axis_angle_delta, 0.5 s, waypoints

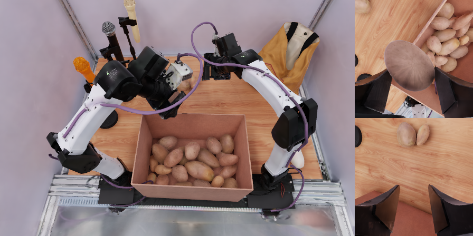R 390 -68 225, 55 36 -75, 23 -93 -28, 55. L 180 88 340, 32 -48 -82, -83 -56 1, 76. Camera -200 15 947, 48 6 -88, 3 -100 -5

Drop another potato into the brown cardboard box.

right position: 9.4 0.2 -7.0; rotation: 0.49 -0.18 -0.85 15.4; gripper: 5.4
left position: -11.9 0.6 -10.3; rotation: 0.79 0.43 -0.43 16.1; gripper: 3.5
